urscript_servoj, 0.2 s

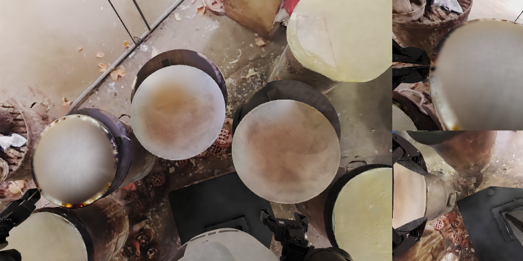R joints 81 -44 4 -157 114 -15 67, 34 -245 44, 22 -14 -97, 40 91 -4, 92. L joints -2 56 16 -42 -30 -32 -48, 379 702 18, 51 -2 -86, -82 -33 -47, 0. Camera 281 -101 967, 14 7 -99, -29 -95 -11
servoj([1.4217, -0.7654, 0.0769, -2.7334, 1.9874, -0.2568, 1.1607]) # right
rq_move(0) # right
servoj([-0.0404, 0.9852, 0.2763, -0.7301, -0.5279, -0.5605, -0.8381]) # left
rq_move(255) # left

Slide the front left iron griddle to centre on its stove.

servoj([-0.0178, 0.9843, 0.2839, -0.7517, -0.5244, -0.5770, -0.8316]) # left
